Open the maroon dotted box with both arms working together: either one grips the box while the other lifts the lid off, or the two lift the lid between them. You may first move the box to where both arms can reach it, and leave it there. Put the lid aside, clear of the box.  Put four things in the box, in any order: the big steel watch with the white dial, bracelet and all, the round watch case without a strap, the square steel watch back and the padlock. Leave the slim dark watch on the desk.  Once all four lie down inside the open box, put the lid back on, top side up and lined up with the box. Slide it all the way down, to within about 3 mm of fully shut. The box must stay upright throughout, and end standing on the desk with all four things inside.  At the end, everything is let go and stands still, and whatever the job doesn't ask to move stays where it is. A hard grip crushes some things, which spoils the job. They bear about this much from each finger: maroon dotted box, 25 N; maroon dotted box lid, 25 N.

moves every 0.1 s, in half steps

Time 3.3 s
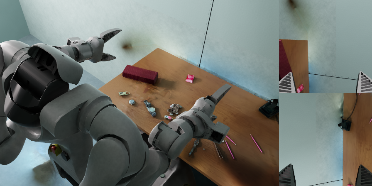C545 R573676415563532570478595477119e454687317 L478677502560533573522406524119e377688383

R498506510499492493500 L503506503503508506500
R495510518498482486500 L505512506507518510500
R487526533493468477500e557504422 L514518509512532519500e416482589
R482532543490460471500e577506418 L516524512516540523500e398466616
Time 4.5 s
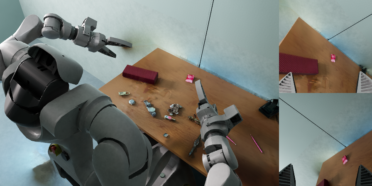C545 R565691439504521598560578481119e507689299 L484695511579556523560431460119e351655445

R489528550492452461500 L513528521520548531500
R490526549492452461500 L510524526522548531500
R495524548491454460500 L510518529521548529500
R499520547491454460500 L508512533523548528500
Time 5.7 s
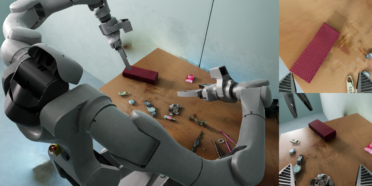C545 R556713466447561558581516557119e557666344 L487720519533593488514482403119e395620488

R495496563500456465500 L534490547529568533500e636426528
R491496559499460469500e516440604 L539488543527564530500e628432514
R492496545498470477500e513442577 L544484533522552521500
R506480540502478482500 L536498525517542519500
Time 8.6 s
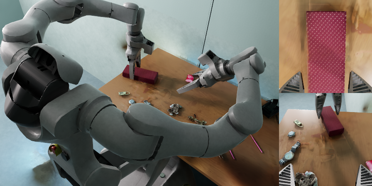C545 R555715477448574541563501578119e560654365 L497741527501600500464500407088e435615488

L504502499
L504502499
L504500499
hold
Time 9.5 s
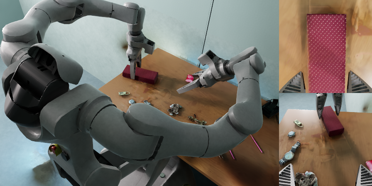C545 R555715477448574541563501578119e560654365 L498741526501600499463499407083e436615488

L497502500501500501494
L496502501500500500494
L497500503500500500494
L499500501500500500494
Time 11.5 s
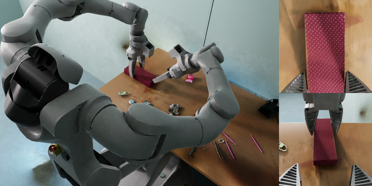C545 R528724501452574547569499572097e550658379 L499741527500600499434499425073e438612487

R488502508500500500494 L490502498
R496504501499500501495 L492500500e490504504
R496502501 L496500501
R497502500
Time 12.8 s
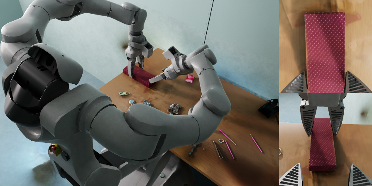C545 R523731507453574548569497572091e545660383 L498742527500600499433499425073e436613488

R460552528
R468542524
R475536520
R477532516
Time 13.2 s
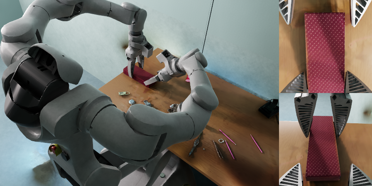C545 R518738511453575547569497573091e538662388 L498742527500600499433499425073e436613488

R485520508501498499495
R494510503501498499495
R500506500500500500494
R500504497500500500494
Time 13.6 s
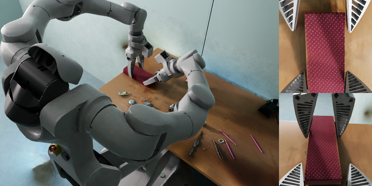C545 R516740512453574548568496573083e536663389 L498742527500600499433499425073e436613488

R499504499500500500494
R501504499499500499494
R503504497499500499494
R504502499500502500494
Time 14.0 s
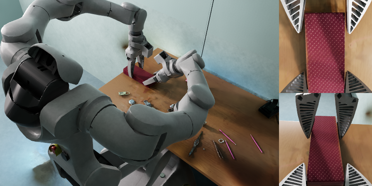C545 R515740512453574547568496574074e536663389 L498742527500600499433499425073e436613488

R506502500500502500494
R507502502500502500494
R507502502500502500495
R507502502499502499495
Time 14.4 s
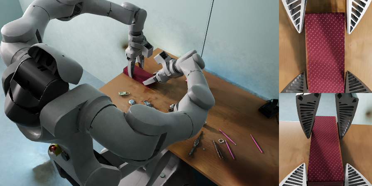C545 R515740512452574547568496574073e536663389 L498742527500600499433499425073e436613488

R506502500499502499507
R506502500
R506502500
R507502499
R507502499
R506502500
R506502500
R506502500
R506502500
R506502500
R506502500
R506502500
R506502500
R506488500 L500486500
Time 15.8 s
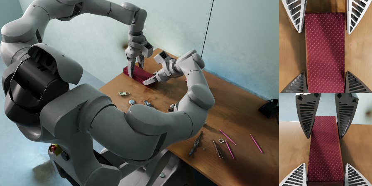C545 R515740512453574547568497573073e536663389 L498741527500600499433499425073e436612488

R506472500 L500472500
R507462502 L501462501
R507456505 L500460503
R505458503 L498462504
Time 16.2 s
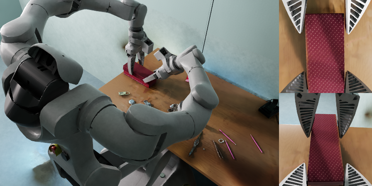C545 R515734512453575547568497573073e539661388 L498735526500600499433499426073e435609488

R505458503 L498462504e502464493
R505472503 L498476504e506472495
R511484506 L507482507
R508494503 L504494504
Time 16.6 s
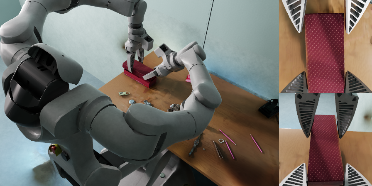C545 R515730512453575547568497574073e540660388 L498731526499600498434498425073e435605487

R507496502 L503498503
R507496502 L503498503
R507496502 L503498503
R504496502 L501498504
R504496502
hold
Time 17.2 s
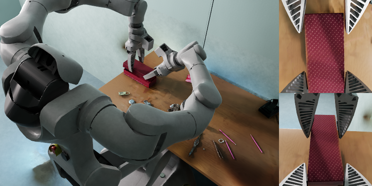C545 R516730512453575547568496573073e540660388 L498731527500600499433499425073e435605487

hold
hold
hold
R500500500500500500516
R501500499500500500516
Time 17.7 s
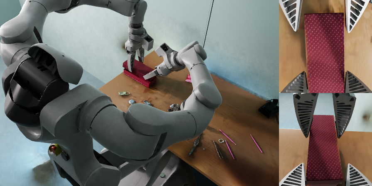C545 R516730512453575547568496573082e541660388 L498731527499600499433499425073e435605487

R499500499500500500510
R494500500
R492500500
R494500500
R494500500
R503484489
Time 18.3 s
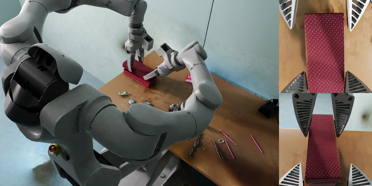C545 R517729512454575548568496573088e542659387 L498731527499600499433499425073e435605487

R514466479
R539446460 L493500495500512500500
R555434445500504500500 L488500492500522500500
R571446423500512500500 L477498483500538500500
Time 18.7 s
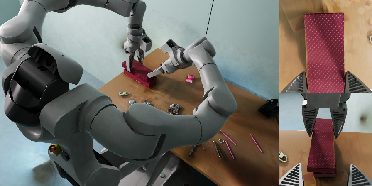C545 R523718504454574549569496572088e550657378 L496731526499600499425499434073e432604488

R579462408500516503500 L471496480500548500500e469472501
R582480397499520501500 L466496477497556500500e469470501
R582486397499520501500 L474486480500560497500
R578486395497518503532 L471490477500560497500
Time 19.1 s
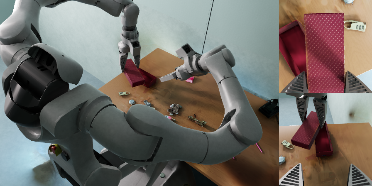C545 R538710485459573555578497563095e561657357 L489731522498600500405499468073e426600488

R581486395497520503532 L469494474499558499500
R579486397499520501517 L466496474497558500500
R576488394497518500500 L466496474497560500500
R576486394496518501500 L466496474499560499500
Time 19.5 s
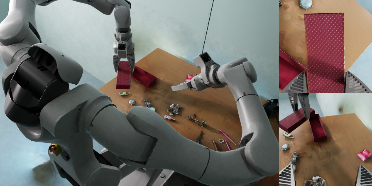C545 R552704466465572560585498553119e564653335 L482731517498600500401498511073e419598488

R578484395497520503500 L465496473499560499500e478482496
R579484397499520501500 L463496471497560500500e480484496
R576484396499518501500 L467492476499560499500
R576482396499518501500e477452402 L469498474499556499500
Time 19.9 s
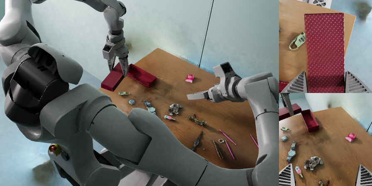C545 R568698447472571564591499541119e563644315 L475731513499600501415499552073e415596488

R578480398499518501500e468454408 L470498473499552501500
R565498390496518504500 L478522479499534501500
R567502389496518504500 L489548485497520500500
R557516378492520510500e448544445 L492556488497508500500
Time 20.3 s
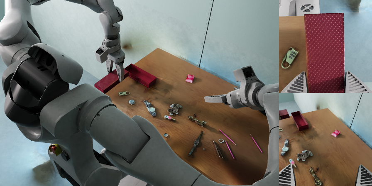C545 R581689434480570569594496533119e558641304 L471736510499600501428499570073e414598489

R567518365492522510500e445564450 L493552490
R562522372492522512500e450566459 L500538497
R553528385492520512500e458556465 L501528499
R519538432494512511500 L503514500500500500514
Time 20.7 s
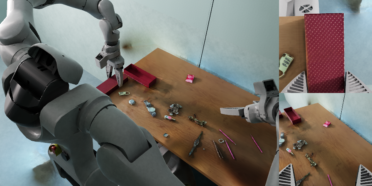C545 R591689417485571569597499523119e552649299 L470743509499600500429499570075e416602489

R497524479498504507500 L504506499500500500514
R496508496 L504502499500500500509
R497504497 Le493506501
R499504499 Le493506501
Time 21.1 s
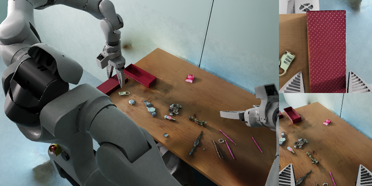C545 R591690415484571569598501522119e550650298 L472743510499600501429499570085e416602489

R499504499 L493504498
L496500501
hold
hold
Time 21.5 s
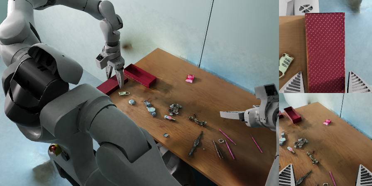C545 R591690415484571569598501522119e550650298 L471744509498600500429499570085e416603490

hold
hold
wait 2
L500480500
L500458500
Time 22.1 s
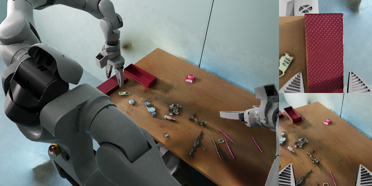C545 R591691415484571569598501522119e550650298 L470741510498600501429498570085e415602489

L510442491
L515436484
L536458457
L556482434
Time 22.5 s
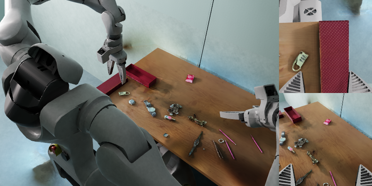C545 R591691415484571569598501522119e550650298 L475732503498600500428499570085e415597488

L570498416e534500499
L574502409e543506499
L572510400499500499495
L572508400499500499495
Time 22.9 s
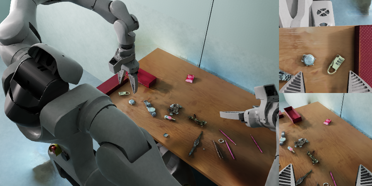C545 R591691415484571569598501522119e550650298 L490732485499600500428499570082e424597488

L575506401500500500494
L573506402500502500494
L573506402499502501494
L572506400499500501494
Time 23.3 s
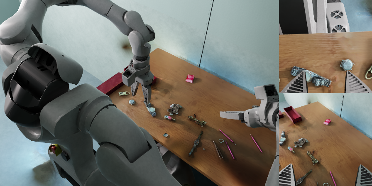C545 R591691415484571569598501522119e550650298 L505732466499600500429500570073e439598484

L573508402501500501494
L572508403501502501494
L573506402500502500494e591500445
L572506400500500500494e588500437
